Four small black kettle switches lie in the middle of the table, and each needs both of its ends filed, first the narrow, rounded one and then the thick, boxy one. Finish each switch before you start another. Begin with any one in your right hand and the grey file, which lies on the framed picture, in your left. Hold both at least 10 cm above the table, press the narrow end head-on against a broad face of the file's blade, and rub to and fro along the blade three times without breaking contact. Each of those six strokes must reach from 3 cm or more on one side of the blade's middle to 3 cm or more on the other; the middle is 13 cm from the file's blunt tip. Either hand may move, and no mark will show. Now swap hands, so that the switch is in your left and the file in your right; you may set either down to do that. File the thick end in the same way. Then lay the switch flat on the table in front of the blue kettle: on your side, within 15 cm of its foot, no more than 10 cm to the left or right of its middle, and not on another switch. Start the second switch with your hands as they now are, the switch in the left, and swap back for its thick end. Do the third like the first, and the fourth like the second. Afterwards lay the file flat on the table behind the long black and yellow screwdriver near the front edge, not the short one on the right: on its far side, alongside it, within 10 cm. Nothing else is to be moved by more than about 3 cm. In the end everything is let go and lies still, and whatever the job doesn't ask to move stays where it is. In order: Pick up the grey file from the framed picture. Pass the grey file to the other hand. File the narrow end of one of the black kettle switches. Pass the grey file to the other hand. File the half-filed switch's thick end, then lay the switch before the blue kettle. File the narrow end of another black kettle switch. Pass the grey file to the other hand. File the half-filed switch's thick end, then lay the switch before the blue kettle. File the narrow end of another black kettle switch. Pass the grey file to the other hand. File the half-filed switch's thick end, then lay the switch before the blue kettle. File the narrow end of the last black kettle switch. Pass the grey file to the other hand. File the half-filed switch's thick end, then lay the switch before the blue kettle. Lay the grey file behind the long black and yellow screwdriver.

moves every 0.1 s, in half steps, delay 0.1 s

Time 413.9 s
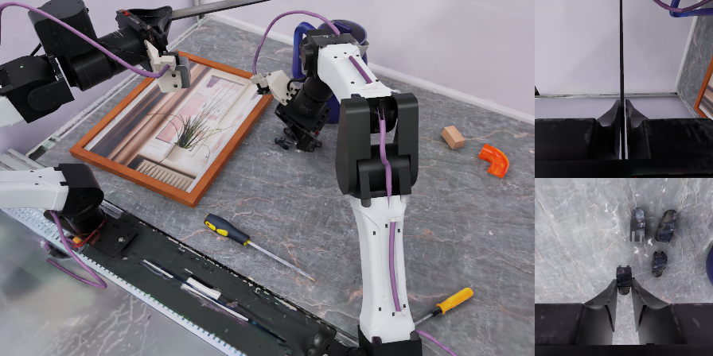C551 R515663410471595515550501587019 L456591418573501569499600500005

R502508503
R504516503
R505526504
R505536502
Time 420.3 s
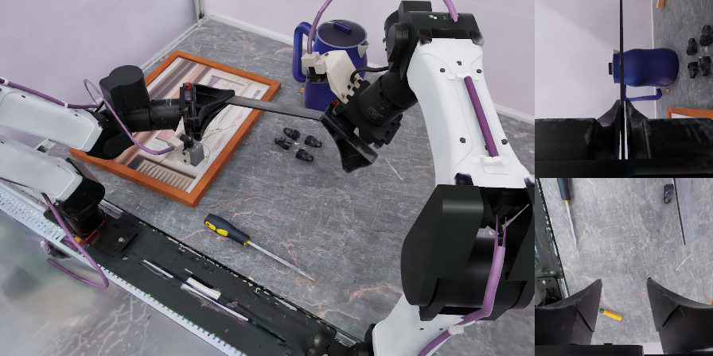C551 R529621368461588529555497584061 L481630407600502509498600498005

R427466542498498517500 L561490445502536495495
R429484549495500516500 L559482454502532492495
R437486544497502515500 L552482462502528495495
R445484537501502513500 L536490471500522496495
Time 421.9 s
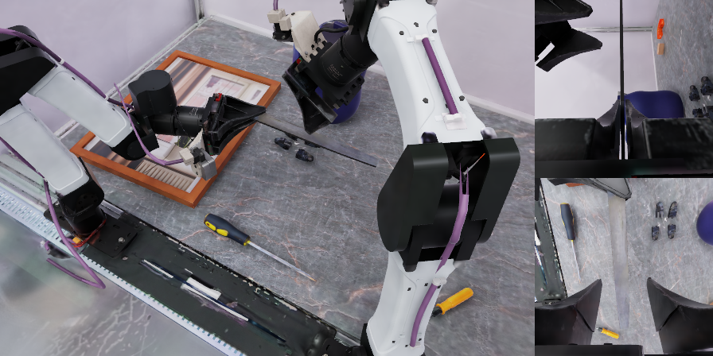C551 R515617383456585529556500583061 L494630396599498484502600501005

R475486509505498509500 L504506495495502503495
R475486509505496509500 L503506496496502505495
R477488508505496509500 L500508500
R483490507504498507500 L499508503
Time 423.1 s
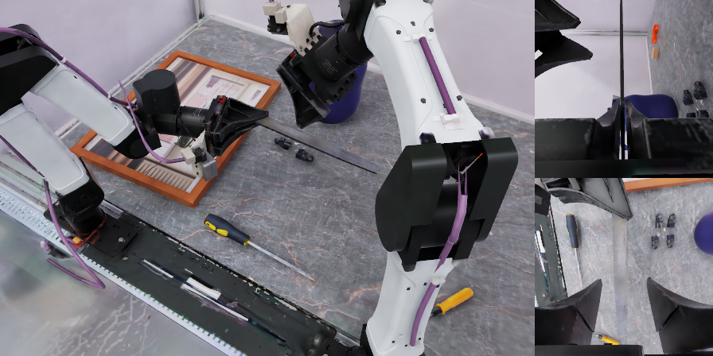C551 R511615385452582531555501584061 L495631395598501482499600498005

L499494498
L499496498
hold
hold
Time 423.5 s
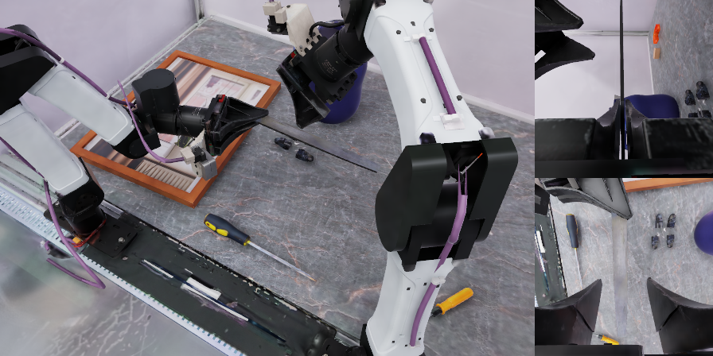C551 R511615385452582531555501584061 L495630395598500482500600498005

R502510499
R502520499
R502538499
R501550497
R501536497
R500518500508500498500
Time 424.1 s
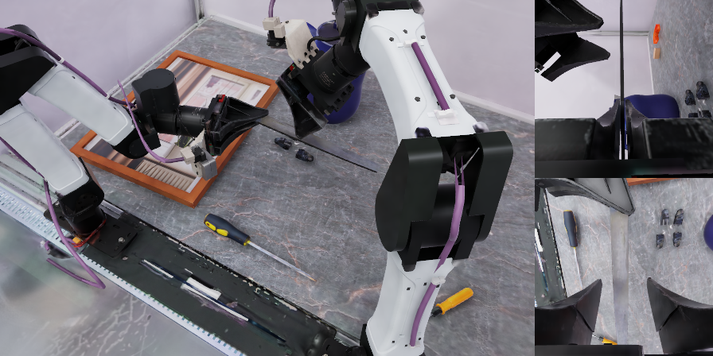C551 R511623385452583527555505583061 L495630395598500482500600498005

R501506502511500499500
R501506497511500499500
R503506496508500498500
R504502495508500498500
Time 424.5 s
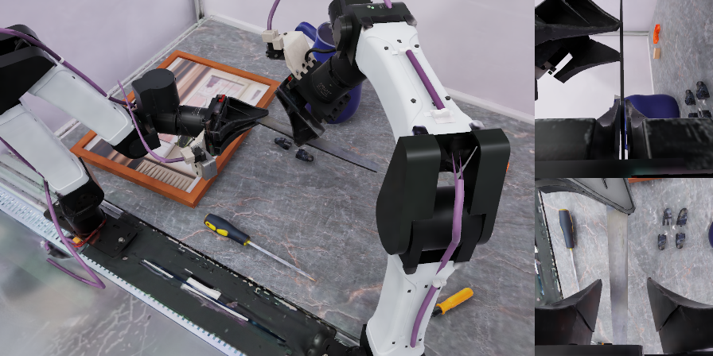C551 R511628385452583527555504584061 L495630395598500482500600498005

R504500495508500498500
R504502495505500497500
R505504493505500497500
R503502494505500497500
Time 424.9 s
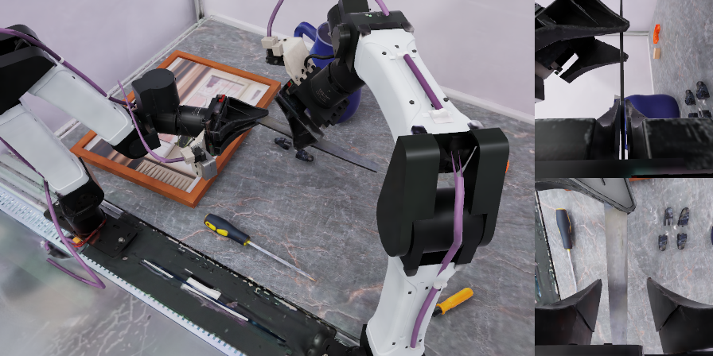C551 R511630386452583528555504584061 L495630395598500482500600498005

R505502493505500497500
R505494493505500497500
R505488493507500496500
R505488493507500496500
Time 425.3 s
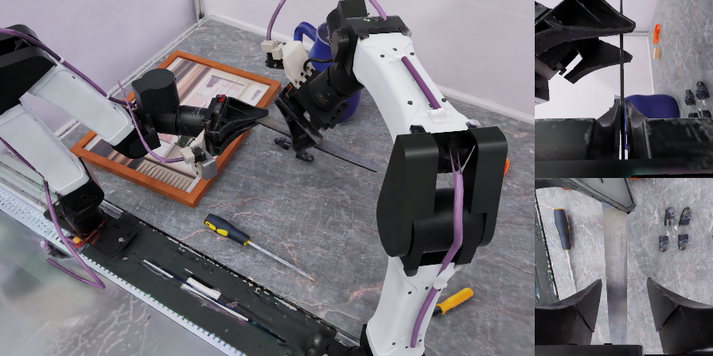C551 R511632386452583528555504584061 L495630395598500482500600498005

R506488490505500497500
R506488490505500497500
R507488492
R507492496
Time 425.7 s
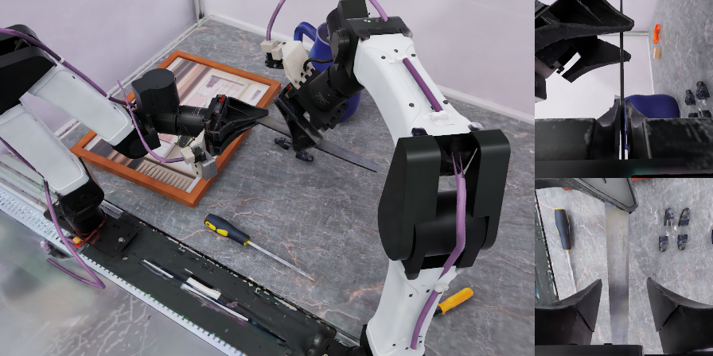C551 R511631385452583529554502584061 L495630395598500482500600498005

R504500500
R503506501
R503508501
R501506502
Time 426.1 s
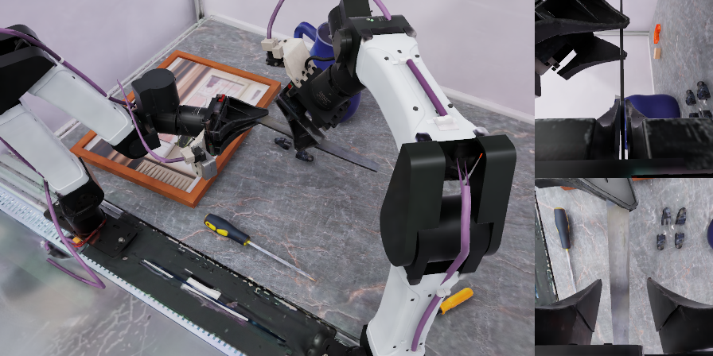C551 R511629385453583530555501584061 L495630395598500482500600499005

R500506500
R501504502
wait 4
R501502502500502500460
R501502502500502500460
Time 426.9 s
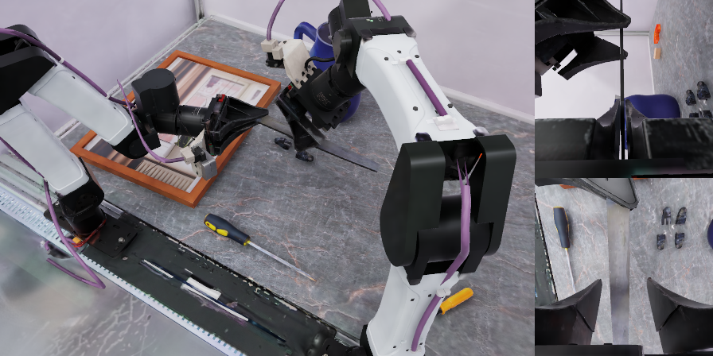C551 R511630384453583530554500584056 L495630395598500482500600499005

R501502502498502501460
R504502503499502498476 L500502496
R504502503499502498476 L500502496
R502502503499502498476 L500502496
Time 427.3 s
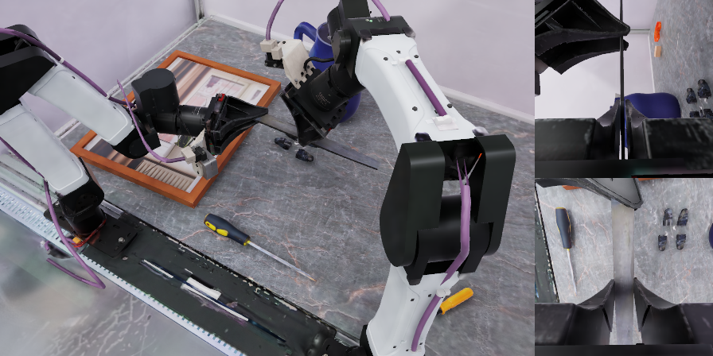C551 R511630384452582530554501584024 L495630395599500483500600499005

R504502503 L500502496
R502502503
R502502503
R502502503 L500502496
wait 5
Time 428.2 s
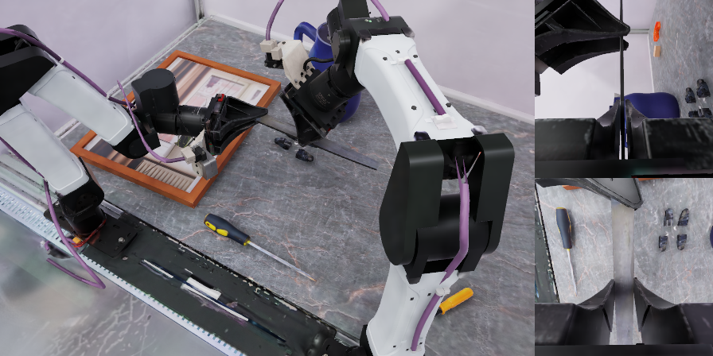C551 R511630384452583529554502584024 L495630395599500483500600498005

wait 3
L501498497500502500540
L501498497500502500540
L502500499500500500537
R490486499504496507490 L503516510496494505506
R492486498506496506490 L503516510496494505500
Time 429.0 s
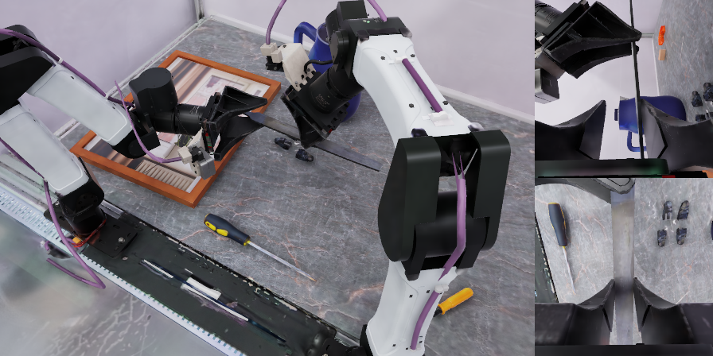C551 R512632385455585529556501583024 L495628394598497480503600501046

R490486499506496506490 L503518510495494507500
R490486499506496506490 L502518508495496507500
R490486499506496506490 L502518508495496507500
R492486498504496507490 L498518505495496507500
R491488496503496505490 L494518501494496506500
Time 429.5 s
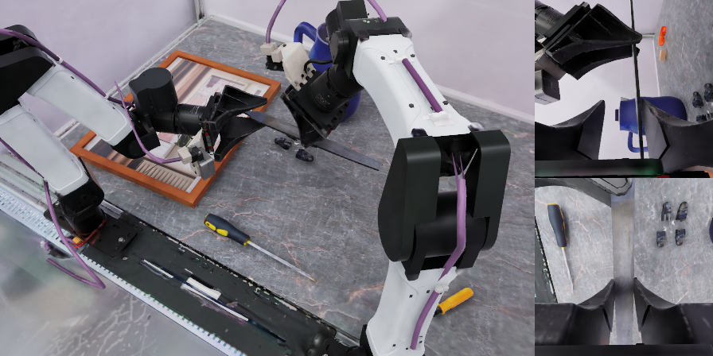C551 R512632385455584529556501583024 L495628394598497480503600501047

R491494489503496505490 L470516482492494507500
R493498488 L447514463492494507500
R490524469 L437512469483490511500
R488552454 L445508487476486514500
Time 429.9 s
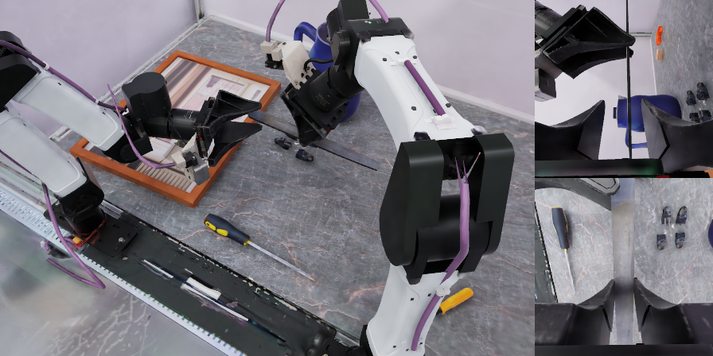C551 R511631384453583531555500583024 L491628390598498481503600500047

R488564449 L462524510468482520500
R482566451 L469548519458480528500
R479564459 L472560524456480531500
R479570454 L471554525453478531500
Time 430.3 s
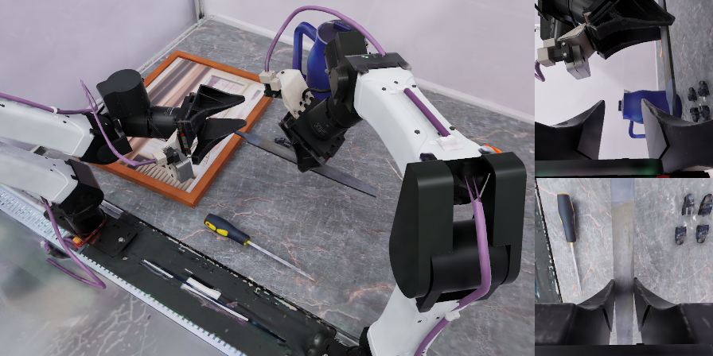C551 R510640375452583529554502584024 L485623389599497487502600494047

R484554468 L478546522463482525500
R484556472 L477536524462480523500
R485560476506502499490 L476528527463480520500
R484576463 L474518531461476517500
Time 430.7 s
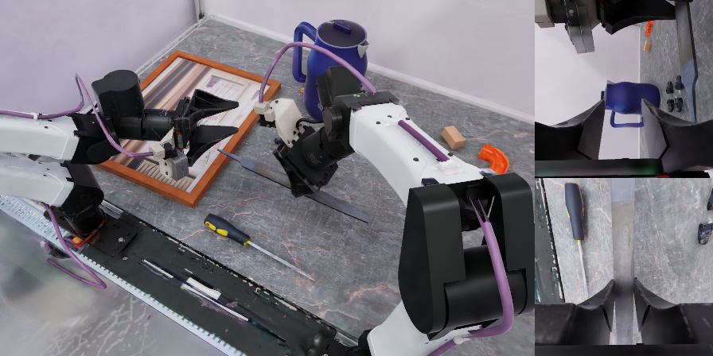C551 R507648368451582529553502585024 L482628390600505494494598479047

R490562469 L478508526470480512500
R488562479 L475508525464478513500
R488566486505506497490 L470510528459476516500
R490566487505506497490 L472506527462476514500
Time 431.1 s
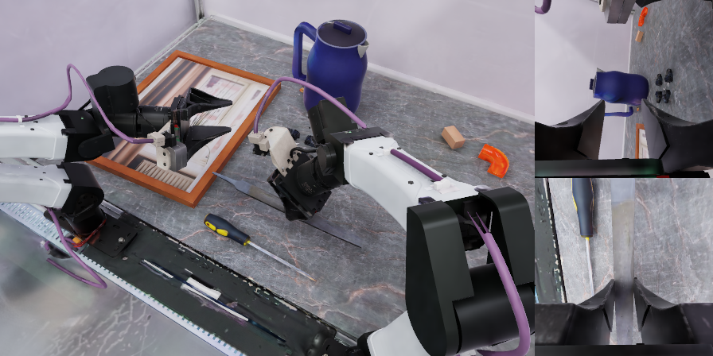C551 R505657362450582528552503585024 L478628392600510501491594467047

R496564489502506495490 L465502528459472513500
R500554504504506495490 L464510529454470516500
R502552515504506495490 L457512533448464517500
R503562510502504495490 L453508535446462514500
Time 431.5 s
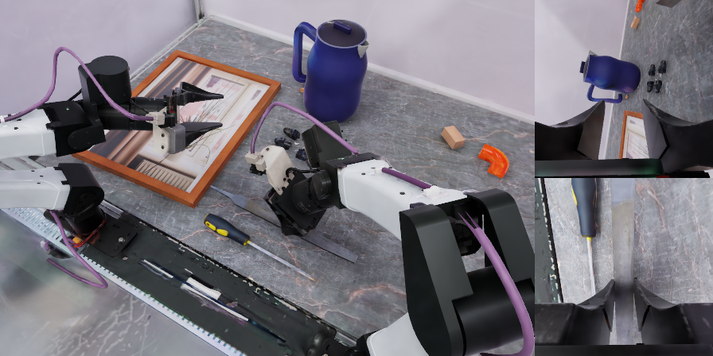C551 R503665359449581530553502585024 L474627396598516511492587451047

R505560504498504492490 L449508533444462515500
R507554501496504493490 L448510531443460513500
R506540499496504493490 L450508530444460510500
R506532499496504493490 L450508525444460510500
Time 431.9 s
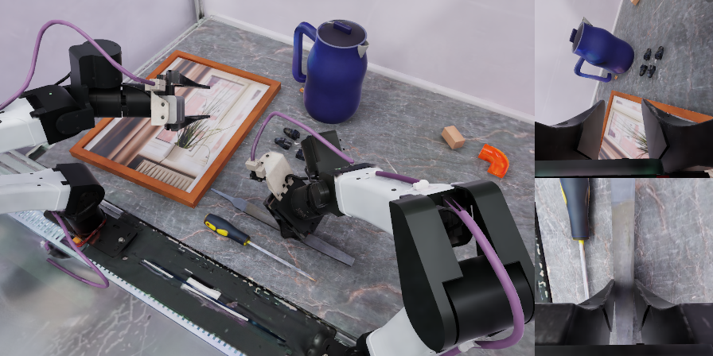C551 R503669360449580531553501585024 L468625401594524524498574433047

R507530496494504494490 L448508526445458508500
R510532492493504492490 L450506525445458508500
R509532491492504493490 L452506524447458507500
R510532490491504491490 L452506524447458504500
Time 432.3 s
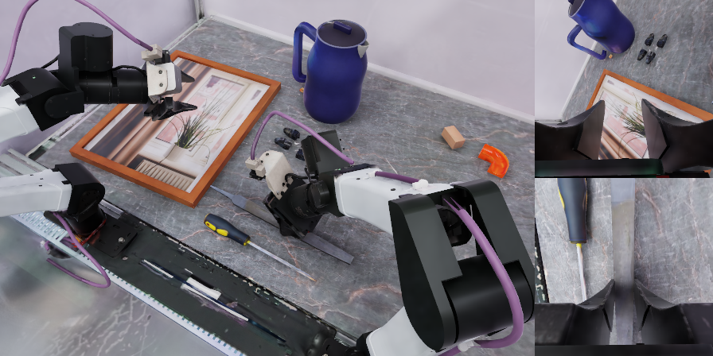C551 R503669361449579533553499585024 L462623405588532535511559420047

R509530491492502493490 L452506524447456504500
R505518493494502494490 L451504523449456503500
R503508496 L453500522450456500500
L452498520452456499500
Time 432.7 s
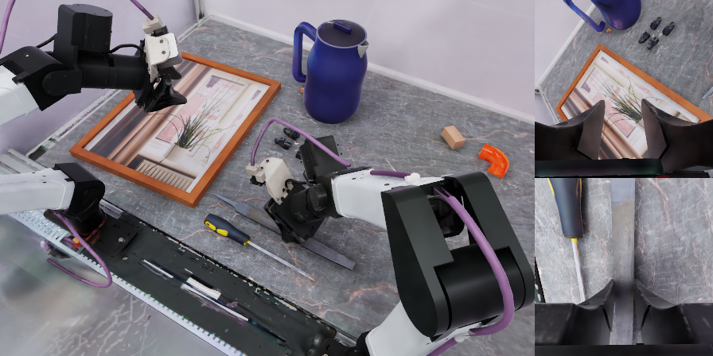C551 R504673360452582530554501584024 L456623410579544543526540412047

L452498520453454498500
L452496517453454498500
L455498518455454497500
L458498514460458497500
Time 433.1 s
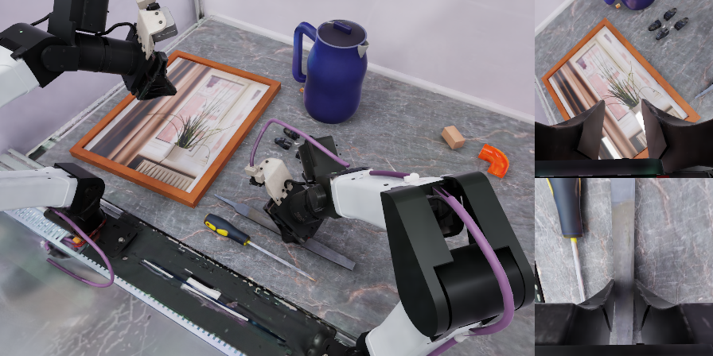C551 R504673360452583530554501584024 L449622414569553550545523414047

L465500510467464498500
L469500506471470498500
L473498506476474497500
L476496506479476496500
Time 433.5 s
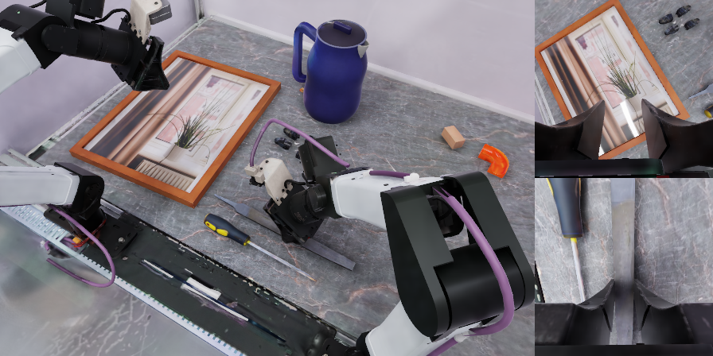C551 R504673360452583530554501584024 L445622417560560552559511420047

L476494506480476497500
L481494503484480495500
L484494504485482497500
L486496503487484498500
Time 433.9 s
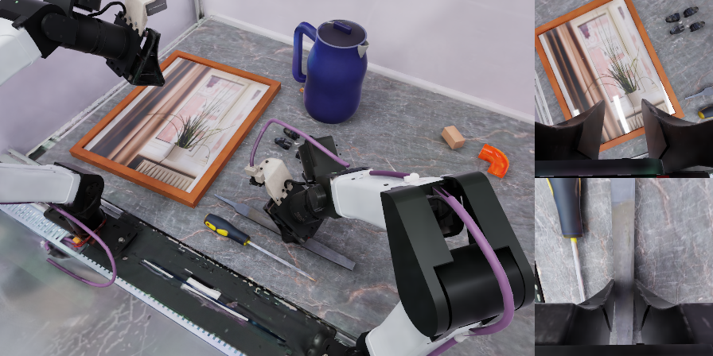C551 R504673360452583530554501584024 L442621418556564553566505425047

L488496502490488499500
L489496501494490497500
L491494500496492497500
L493494499496494497500
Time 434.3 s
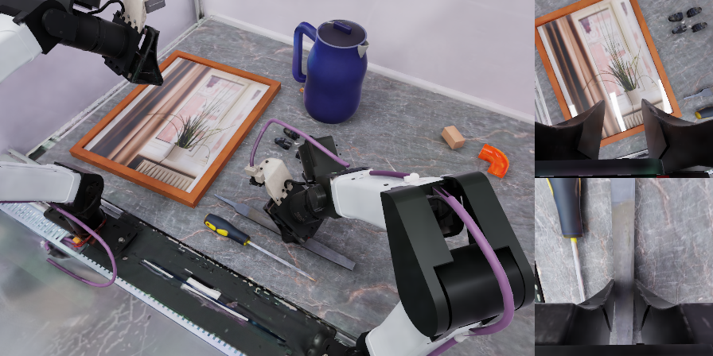C551 R504673360452583530554501584024 L441621418554566553569502427047

L495494498496494497500
L496494500496496497500
L497494499
L498494501
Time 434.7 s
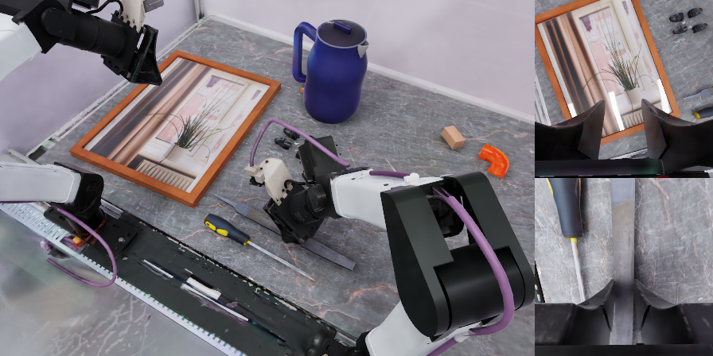C551 R504673360452583530554501584024 L441621418553566553570501429047

hold
hold
hold
hold
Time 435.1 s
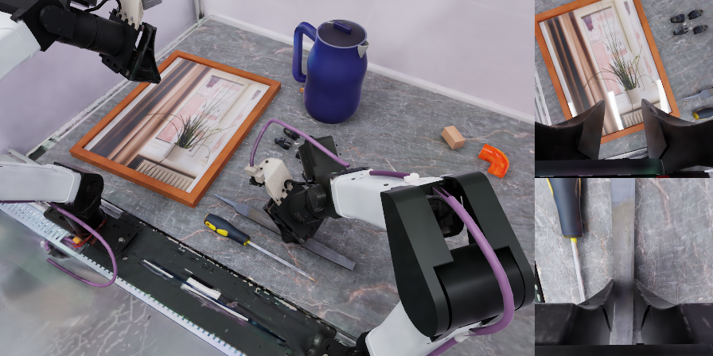C551 R504673360452583530554501584024 L440621419553566553571501429047

hold
hold
R500498500501500502530
R500498500501500502530
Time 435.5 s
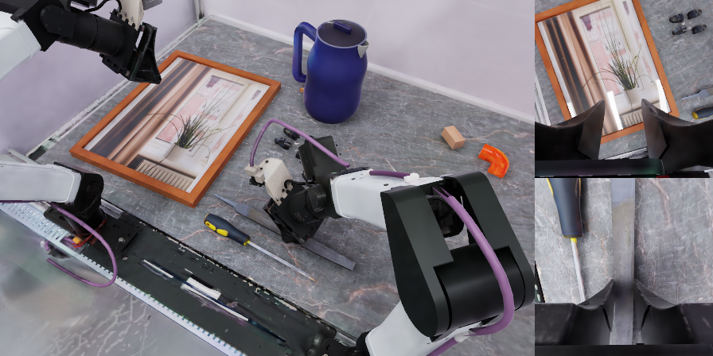C551 R504673360452583530554501584024 L441621418553566553570500429047

R500498500501500502529
hold
R503500496
R503502496
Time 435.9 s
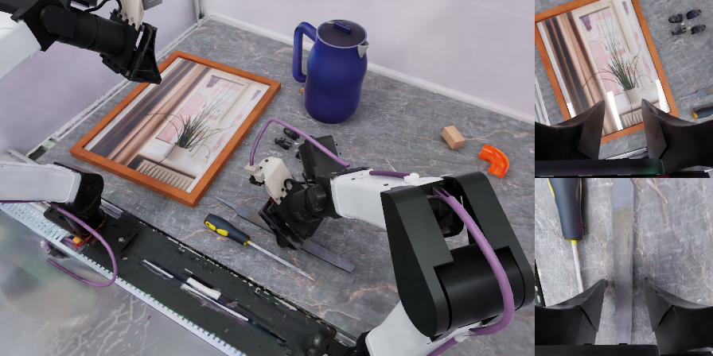C551 R503673360451582531554500584053 L441621418554566553570500429047

R503502496
R503502496
R503502496
R502502495
R502502495
R502504495
R502504495
R502504495
R502504495
R502504495
R502504495
R502504495
R503504496
R503504496
R501504497
R501504497
hold
R499488498
R500470500
R500436500502502499500
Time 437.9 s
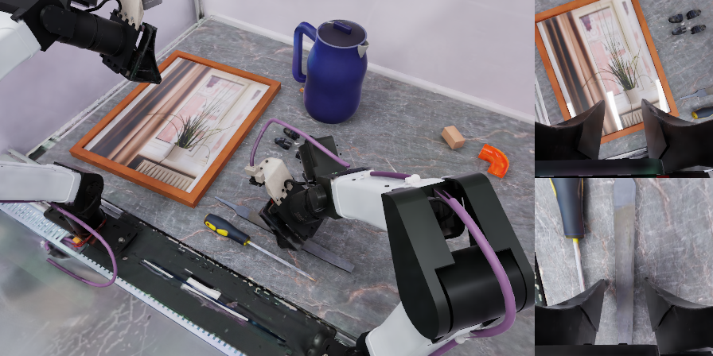C551 R504673359452582530554501584053 L441621418554566553570500429047

R498402508
R503368517506518499500
R509358516504532500500
R543374499498546497500
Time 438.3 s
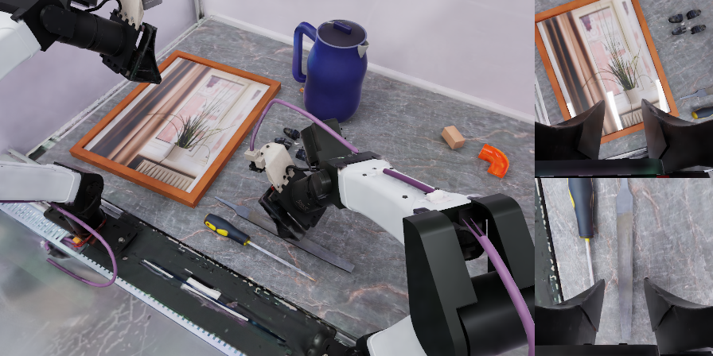C551 R504660360451581533556500583053 L441621418554566553570500429047

R572394485493554495500
R594424480490554494500
R605444483493554495500
R599458484494548494500
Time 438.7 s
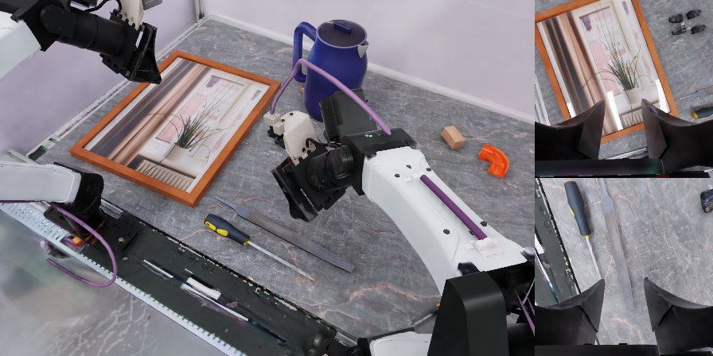C551 R512644358459581542573501569053 L441621418554566553570500429047

R595460486497544495500
R595458491499542494500
R595454493502540495500
R595454493502540495500
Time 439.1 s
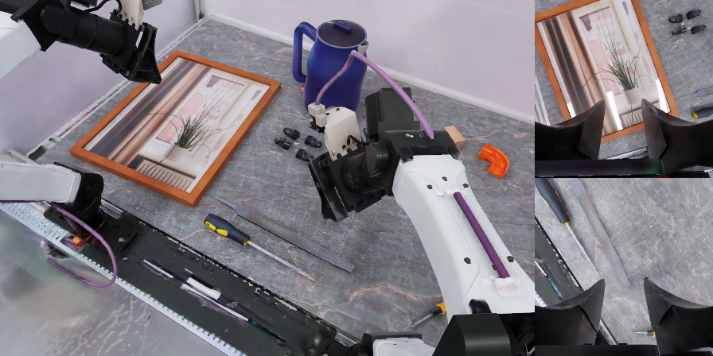C551 R526640354469583547586503551053 L441621418554566553570500429047

R596454492502538495500
R594454492502538495500
R589456492502534495500
R578458493503528494500
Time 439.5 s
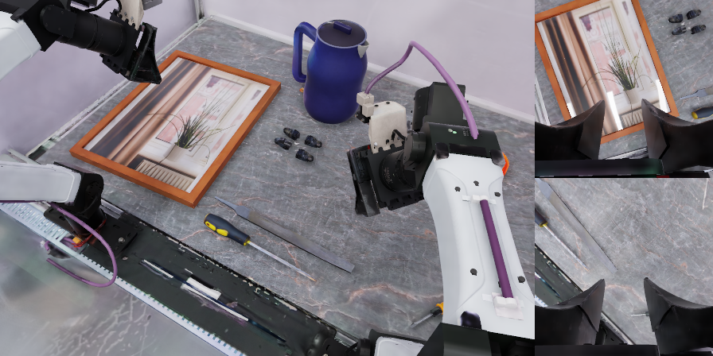C551 R540636352480583551595503531053 L441621418554566553570500429047

R568462494503524494500
R558466498504518495500
R547468499504514495500
R534472504504508495500
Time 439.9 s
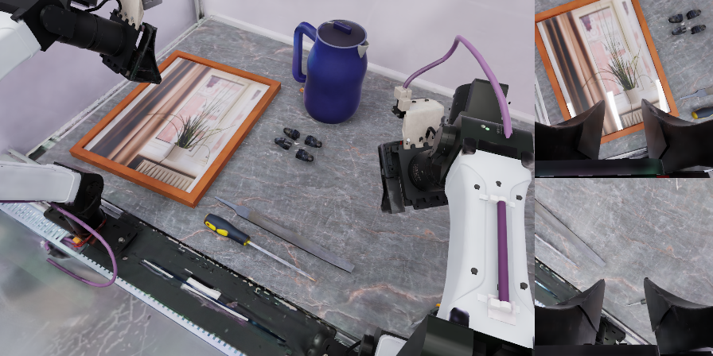C551 R550633350488584553598503517053 L441621418554566553570500429047

R526474506504506495500
R524476507504504495500
R527476508504506495500
R530476509504506495500
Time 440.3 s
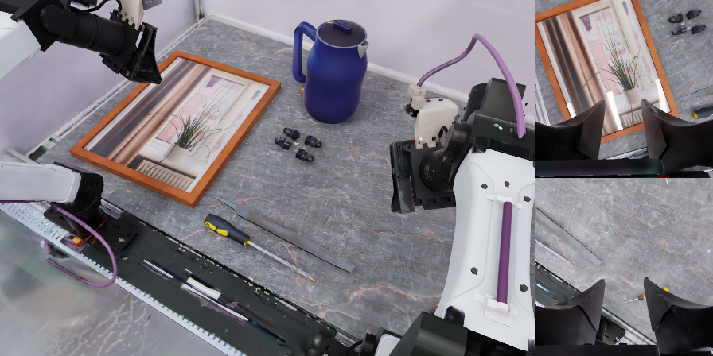C551 R553631349491584554599502513053 L441621418554566553570500429047

R528476510504506495500
R528478510503506496500
R525480511503504496500
R520482512
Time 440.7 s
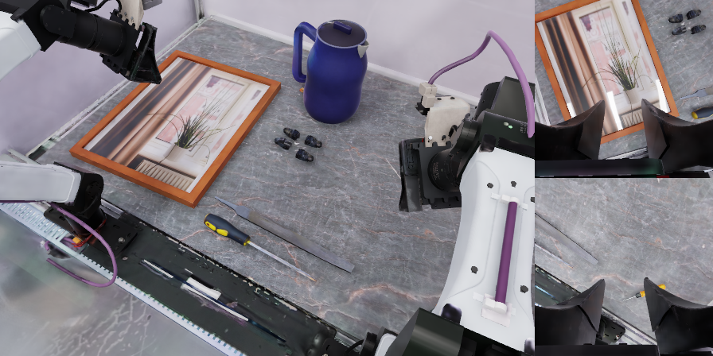C551 R556630348493584554600502509053 L441621418554566553570500429047

R516484512
R513484511
R511484512
R511484512
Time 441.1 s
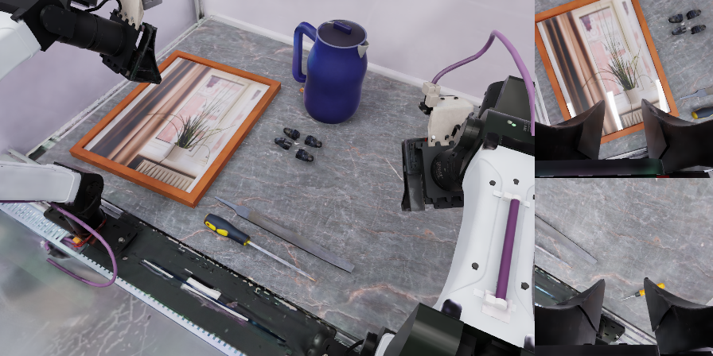C551 R556630348494584554600502509053 L441621418554566553570500429047

R511486512
R507492508
R505498504
hold
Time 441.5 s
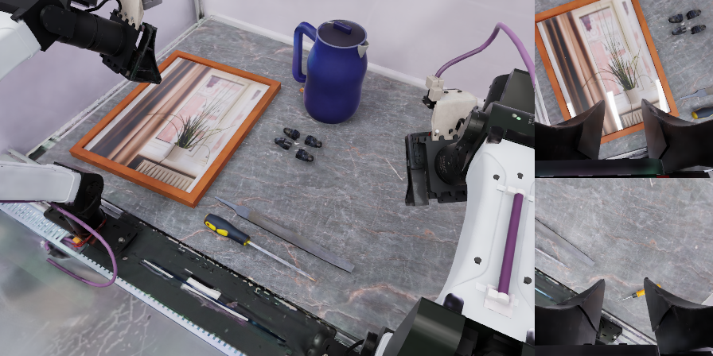C551 R558628350494583555600501509053 L441621418554566553570500429047

hold
hold
hold
hold
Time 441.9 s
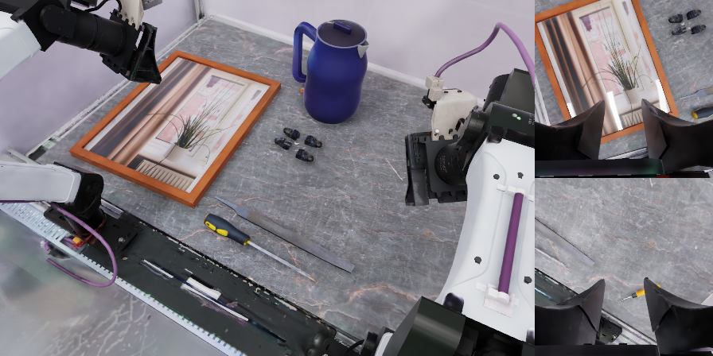C551 R558628350494583555600501509053 L441621418554566553570500429047

hold
hold
hold
hold
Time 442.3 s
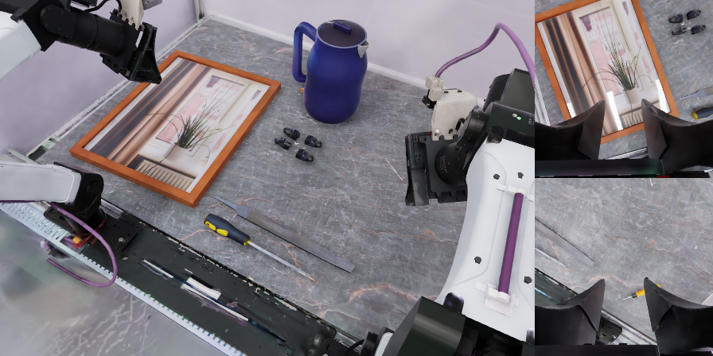C551 R558628350495583555600501509053 L441621418554566553570500429047

hold
hold
hold
hold
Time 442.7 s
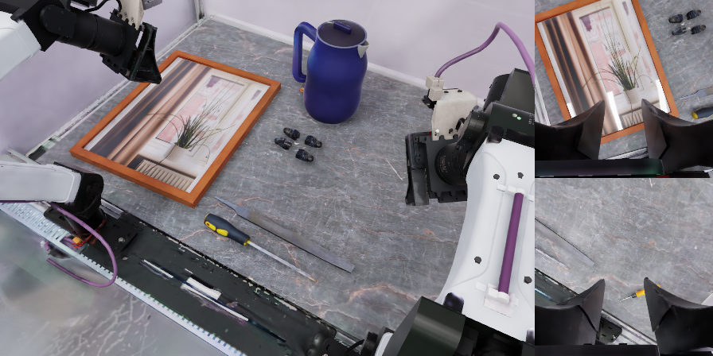C551 R558628350495583555600500509053 L441621418554566553570500429047

done
